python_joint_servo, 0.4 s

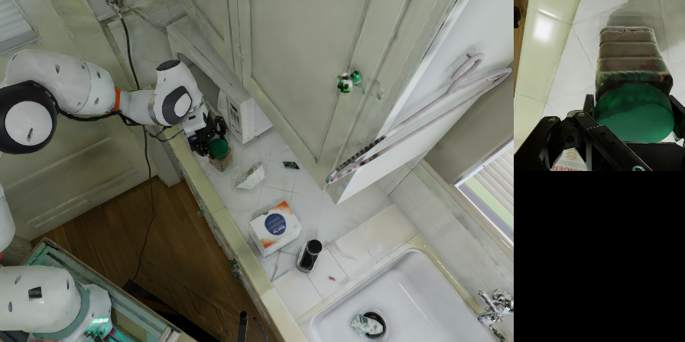R joints 32 41 -31 -110 -3 141 105, 609 -37 111, -5 -37 -93, 99 -11 -1, 64. Camera 182 -440 1084, 39 23 -89, 50 -87 0
arm.servo_j([0.565, 0.722, -0.544, -1.914, -0.056, 2.468, 1.834])
arm.gripper.move(0.064)

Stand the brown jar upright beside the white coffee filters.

arm.servo_j([0.540, 0.755, -0.522, -1.867, -0.042, 2.472, 1.821])
arm.gripper.move(0.081)
